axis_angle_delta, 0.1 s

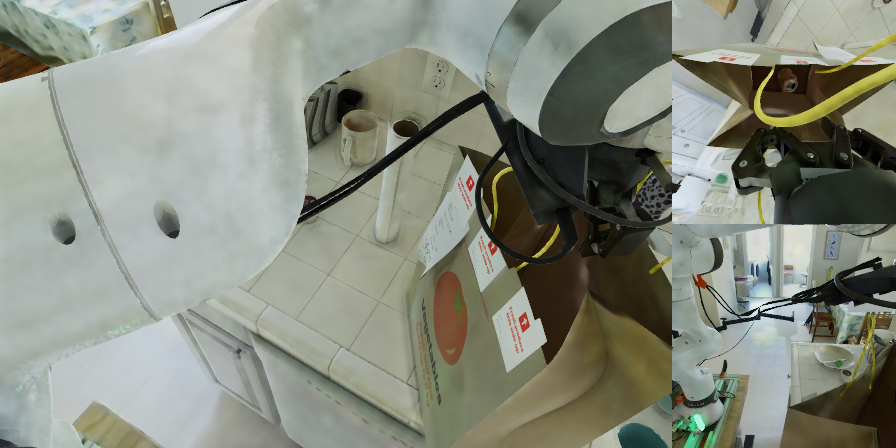R 516 -339 371, 18 -12 -98, 80 60 7, 69. Camera 115 -264 762, 54 30 -78, 49 -87 0

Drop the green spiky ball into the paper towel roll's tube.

position: 0.1 0.1 0.5; rotation: 0.40 0.71 -0.58 0.2; gripper: 6.9
